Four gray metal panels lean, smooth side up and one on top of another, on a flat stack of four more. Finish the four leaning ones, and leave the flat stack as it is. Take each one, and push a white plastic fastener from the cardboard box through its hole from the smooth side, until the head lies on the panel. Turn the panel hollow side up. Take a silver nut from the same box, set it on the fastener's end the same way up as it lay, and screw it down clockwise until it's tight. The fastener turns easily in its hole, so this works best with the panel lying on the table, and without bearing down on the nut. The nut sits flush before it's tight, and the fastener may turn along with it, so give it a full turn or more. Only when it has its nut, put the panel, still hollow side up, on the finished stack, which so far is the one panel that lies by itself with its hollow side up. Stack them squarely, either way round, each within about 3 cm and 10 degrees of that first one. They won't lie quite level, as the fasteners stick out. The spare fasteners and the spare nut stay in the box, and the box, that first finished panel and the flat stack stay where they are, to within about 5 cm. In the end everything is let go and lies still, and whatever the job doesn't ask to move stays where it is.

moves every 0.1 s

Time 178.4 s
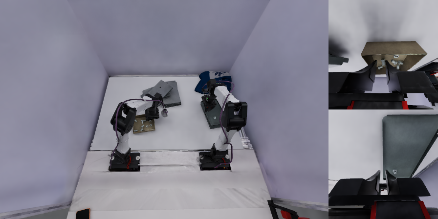C559 R584723381498600507598501522018 L468734367494600498516499401029

hold
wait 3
L501502498
L500504496
L499508496
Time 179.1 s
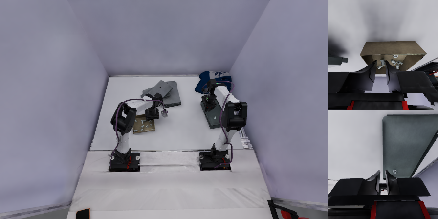C559 R584723381498600507598501522018 L468734366494600498516499401029

L498510496
L497512495
L498513496
L498514497
